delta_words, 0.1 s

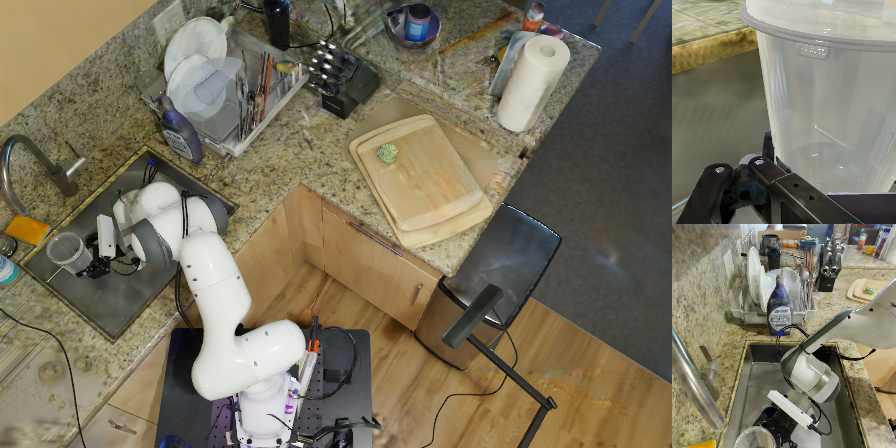R -787 1541 648, -92 29 -26, -26 4 96, 80. Camera 1482, 0 89 45, 100 -1 0

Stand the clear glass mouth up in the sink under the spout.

R left 21 down 17 away 9 tipaway 2 ccw 2 tipleft 1 close 40
